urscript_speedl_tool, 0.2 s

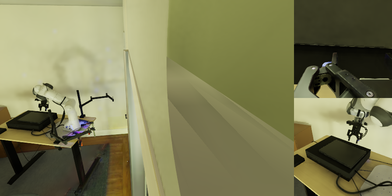R -1505 1109 2016, -7 90 -44, -99 -1 14, 75. Camera 1154, 0 41 91, 100 0 0

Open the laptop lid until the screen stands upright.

speedl(in_tool([-0.020, 0.000, 0.065, 0.00, 0.00, 0.00]), a=5)
rq_move(24)
